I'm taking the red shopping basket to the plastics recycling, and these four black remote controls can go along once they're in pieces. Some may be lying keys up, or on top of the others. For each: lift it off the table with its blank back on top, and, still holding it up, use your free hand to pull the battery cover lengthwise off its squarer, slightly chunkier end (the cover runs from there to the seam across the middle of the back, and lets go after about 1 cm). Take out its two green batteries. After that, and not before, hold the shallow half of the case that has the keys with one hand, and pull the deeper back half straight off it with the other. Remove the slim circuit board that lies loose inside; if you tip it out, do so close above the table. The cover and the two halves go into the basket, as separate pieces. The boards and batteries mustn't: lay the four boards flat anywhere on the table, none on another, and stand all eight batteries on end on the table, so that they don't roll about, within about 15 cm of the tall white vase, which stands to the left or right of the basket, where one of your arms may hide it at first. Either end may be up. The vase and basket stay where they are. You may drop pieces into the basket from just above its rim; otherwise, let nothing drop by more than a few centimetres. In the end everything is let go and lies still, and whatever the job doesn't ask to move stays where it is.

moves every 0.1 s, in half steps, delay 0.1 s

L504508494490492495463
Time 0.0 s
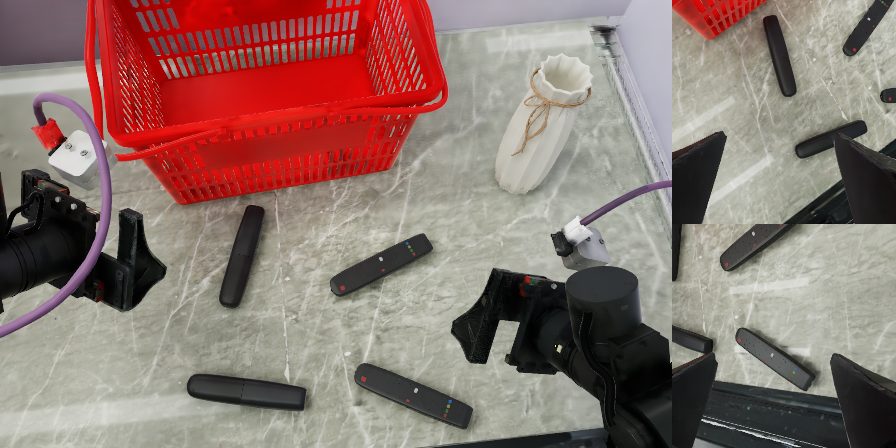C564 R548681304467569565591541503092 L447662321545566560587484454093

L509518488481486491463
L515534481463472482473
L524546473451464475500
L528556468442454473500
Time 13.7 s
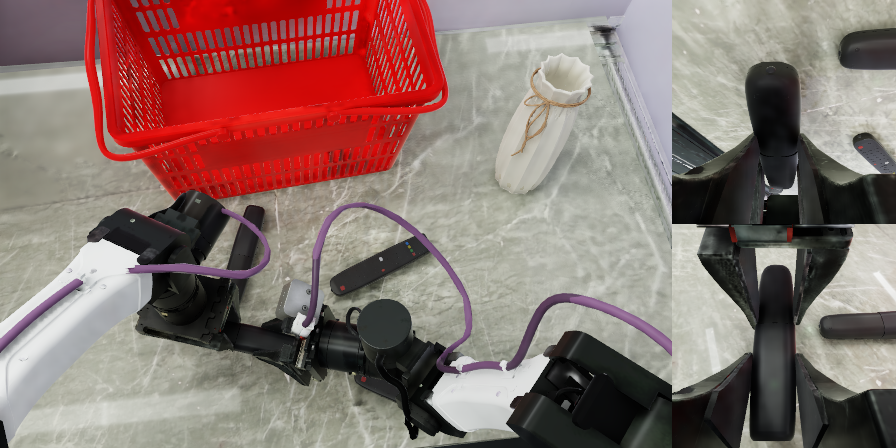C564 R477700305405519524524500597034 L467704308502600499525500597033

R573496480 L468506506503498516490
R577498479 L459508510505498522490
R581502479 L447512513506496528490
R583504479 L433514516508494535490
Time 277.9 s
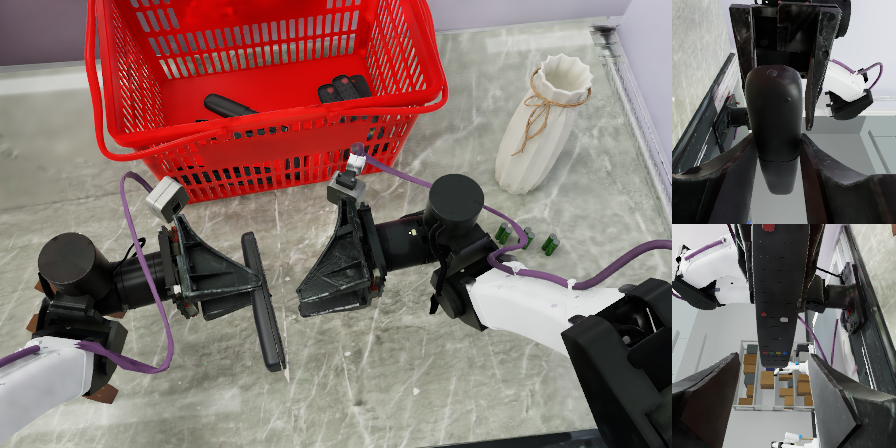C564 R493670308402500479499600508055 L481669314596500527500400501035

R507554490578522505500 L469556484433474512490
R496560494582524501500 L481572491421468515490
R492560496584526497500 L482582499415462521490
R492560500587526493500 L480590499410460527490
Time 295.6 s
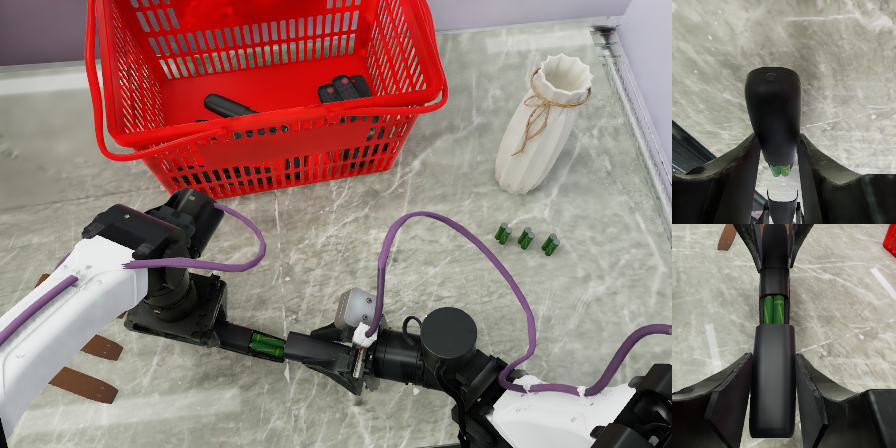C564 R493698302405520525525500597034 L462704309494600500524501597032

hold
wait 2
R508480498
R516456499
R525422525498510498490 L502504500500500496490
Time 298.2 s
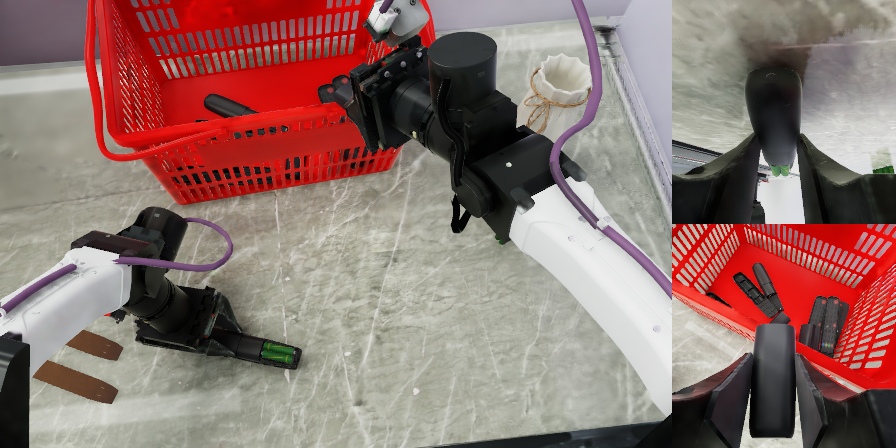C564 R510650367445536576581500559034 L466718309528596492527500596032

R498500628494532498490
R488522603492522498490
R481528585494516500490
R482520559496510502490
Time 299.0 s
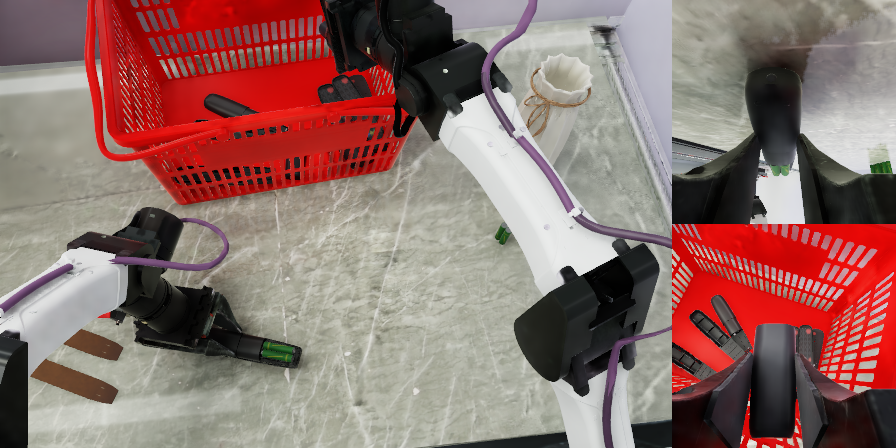C564 R505655394457539581588498548034 L466718309531595492526500596032

R504482502502506504490
R502478502504506504490
R502476504504506506490
R502476504504506504490
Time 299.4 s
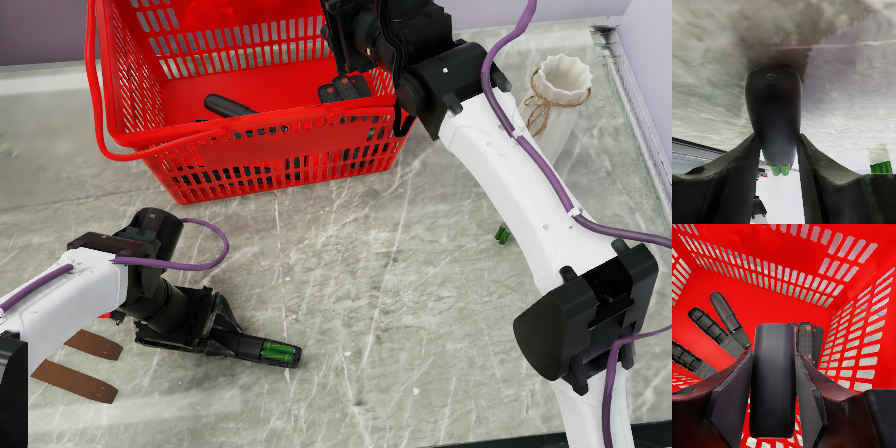C564 R505656394457541581588499547034 L466718309531595492526500596032

R500480502504504504490
R500492502
R498508500
R498510500
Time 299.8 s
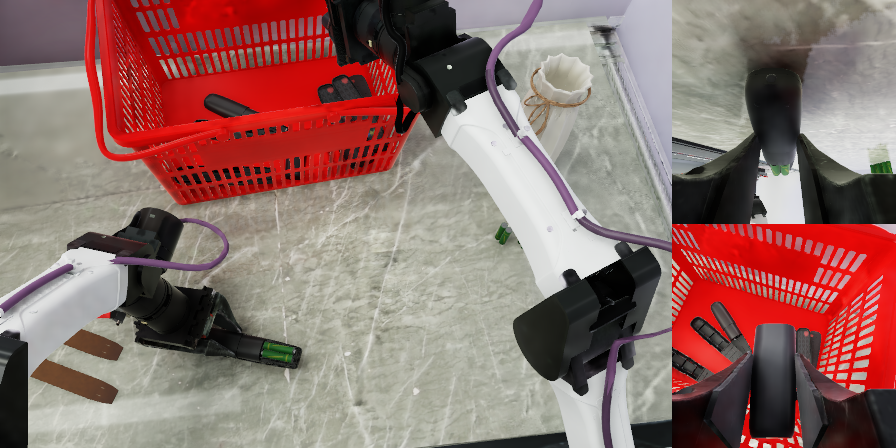C564 R505652394458538583589500545034 L466718309531595492526500596032

R498510500
R500510500
R500510500
R498508500
R498504500
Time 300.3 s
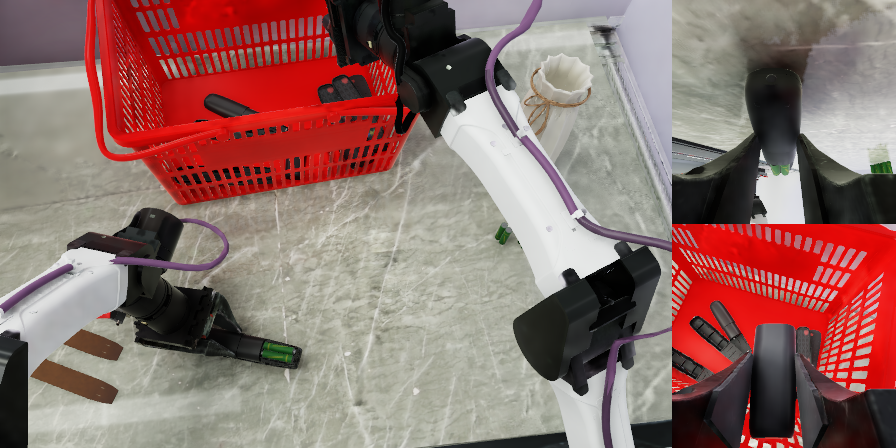C564 R506653394459538583589500545034 L466718309531595492526500596032

hold
hold
R500500502502500500514
R500500502502500500513
R500498502500500500512
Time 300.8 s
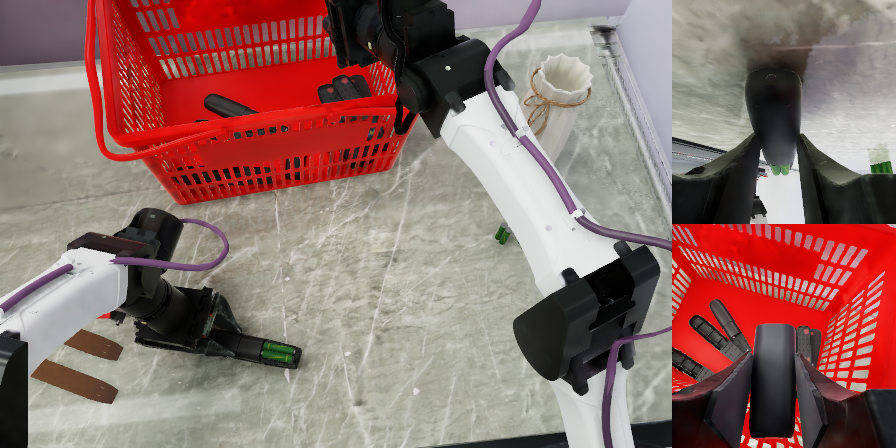C564 R506654394459539582589500545039 L466718309531595492526500596032

R500492500
R500488500
R500490500
R500490500
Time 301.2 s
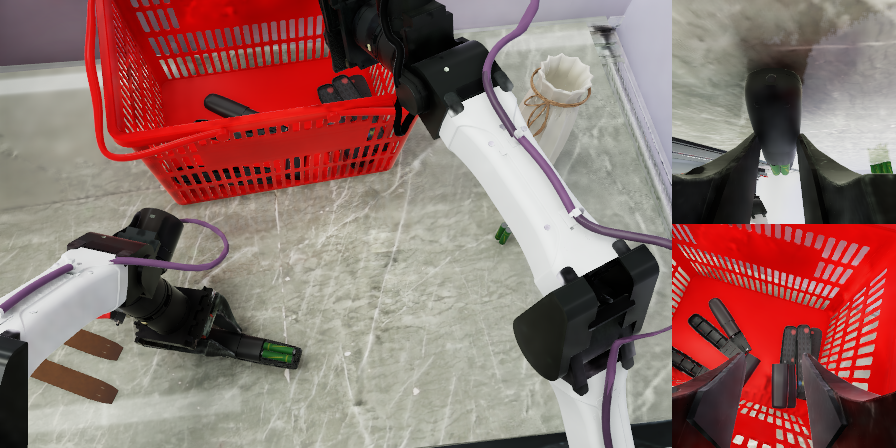C564 R505654394459539582589500545046 L466718309531595492526500596032

R496492474502492502500
R491498449502486502500
R484498405502474504500
R473456372511464511500
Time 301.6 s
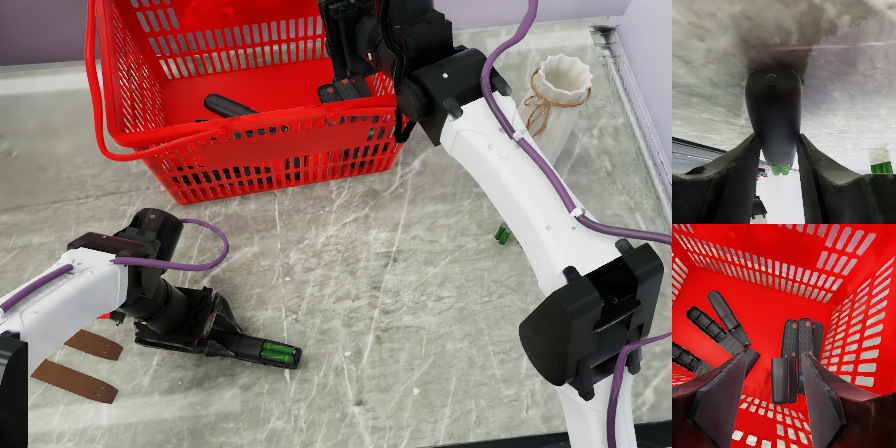C564 R507663390459545579589501546046 L466718309531595492526500596032

R459416351525456520500
R447402345531452524500
R448430365527454520500
R454460393521460515500
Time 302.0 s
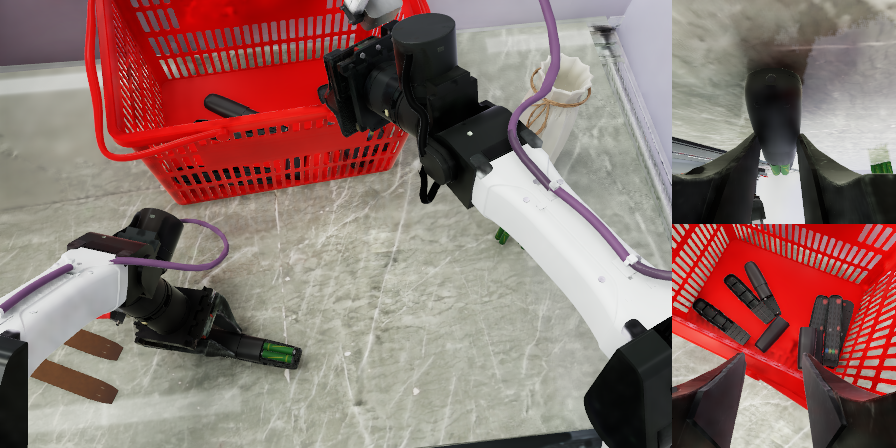C564 R503656368442537572579504561046 L466718309531595491526500596032

R463484416517466511500
R471500420514470509500
R468510394514466509500
R466510372517460511500
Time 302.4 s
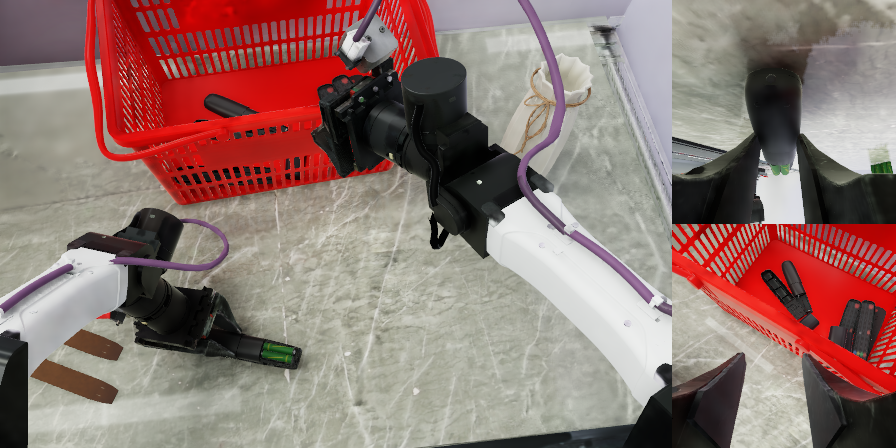C564 R500659359434534567572505569046 L466718309531595492526500596032

R462520358519456513500
R460524357521456515500
R462538368521456517500
R464548372521458517500
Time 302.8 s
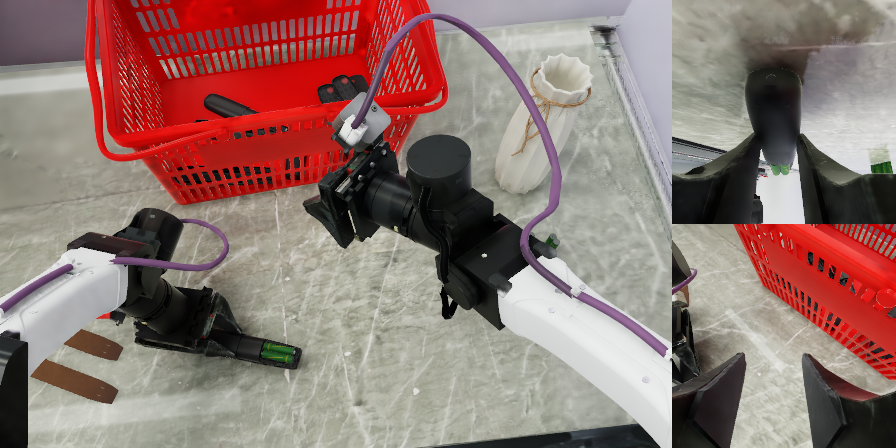C564 R496668339422531555559506580046 L466718309531595492526500596032

R467554378521460517500
R467554378521460517500
R469552382523462517500
R469552386523462519500
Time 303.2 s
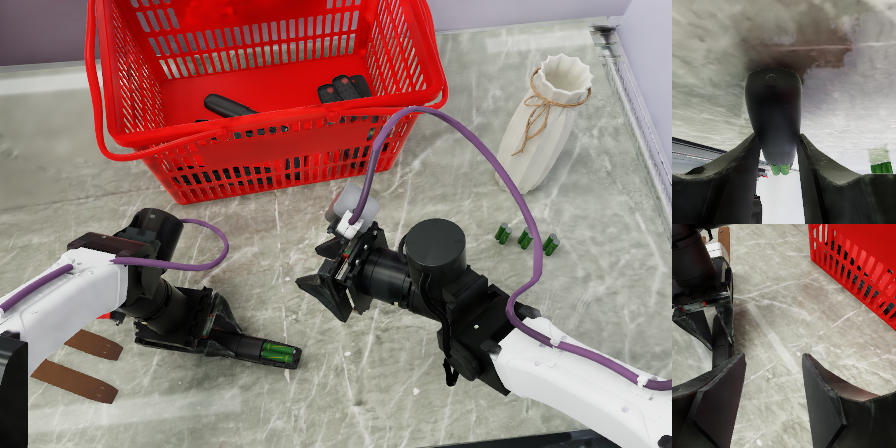C564 R493683322413527542545507589046 L466718309531595492526500596032

R466560400523466517500
R461574414519470515500
R457576443515478513500
R456562467515484511500
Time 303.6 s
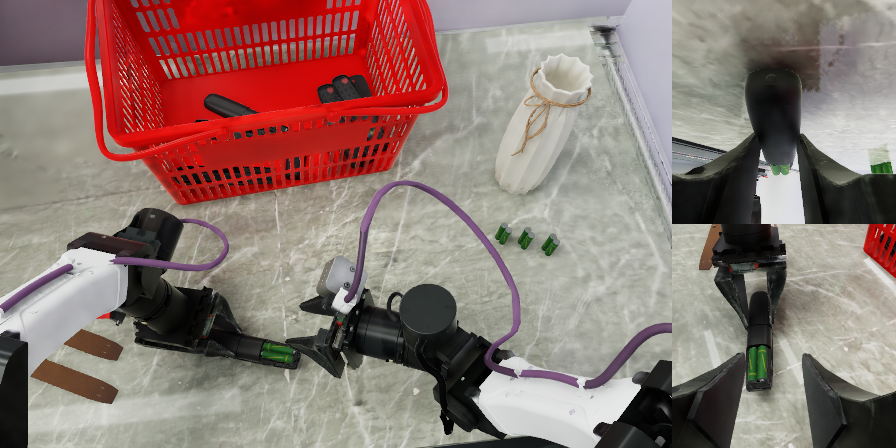C564 R488696308407522530532505595046 L466718309531595492526500596032

R461536488515490513500
R466516494515492513500
R474492498515496513500
R480476499513496511500
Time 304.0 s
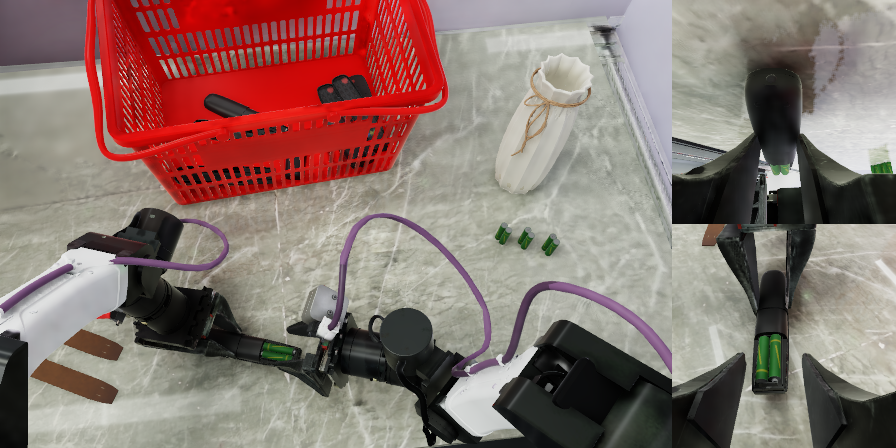C564 R483708306406521526527504596046 L466718309531595492526500596032

R488474495512496509500
R492480494510496507500
R494484494508496504500
R494486494506496504500
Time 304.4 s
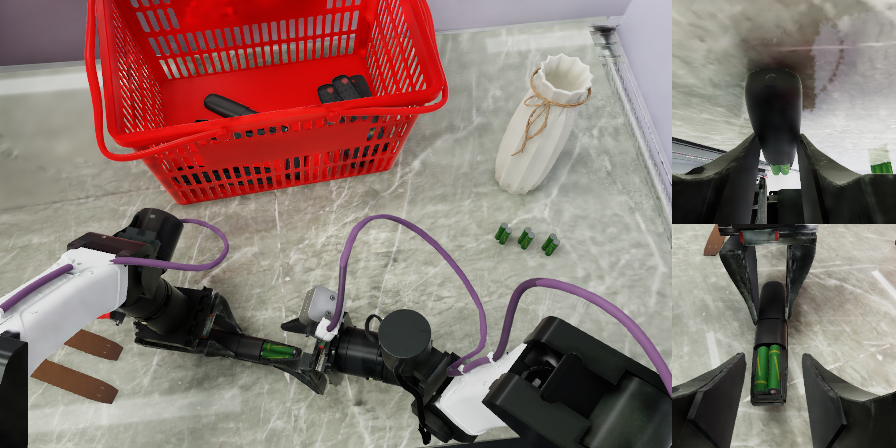C564 R482706306405517526527502596046 L466718309531595492526500596032

R496490492506496502500
R496492494
R498496496
hold
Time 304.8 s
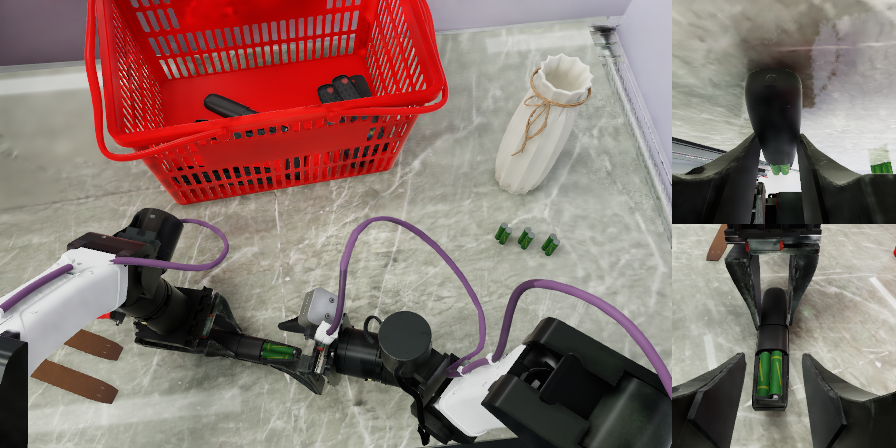C564 R481705306404515525526500597046 L466718309531595492526500596032

hold
hold
hold
R500504498498500500476
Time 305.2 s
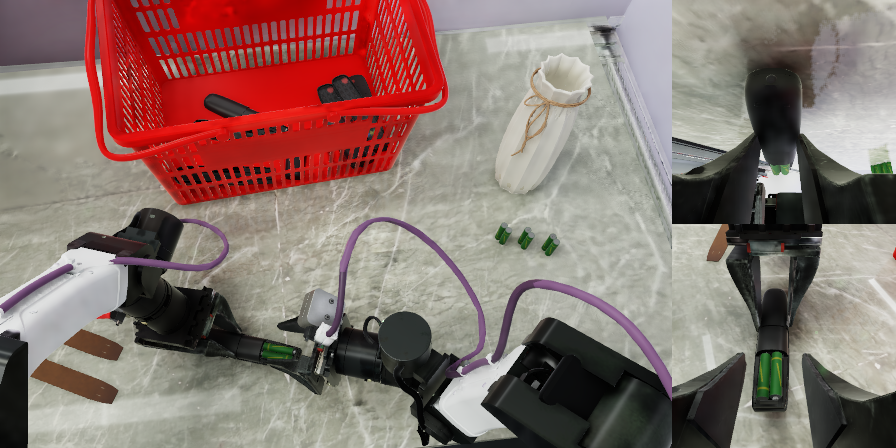C564 R481705306404515525526500597046 L466718309531595492526500596032

R498510498500500502476
R498520496500502504482
R496530496
R500542494
